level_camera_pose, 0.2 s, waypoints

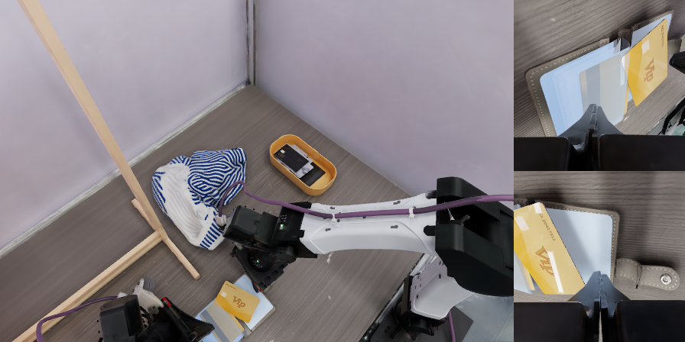R 1 726 177, -33 94 -3, 71 27 64, 0. L -101 728 96, 42 74 53, 57 -67 48, 0. Camera 759, 0 84 54, 100 0 0
R500682294467594497571527564000 L475682274542574553557433548000

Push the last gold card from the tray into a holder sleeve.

R500682294467594497572527564000 L475684273540577550558436551000
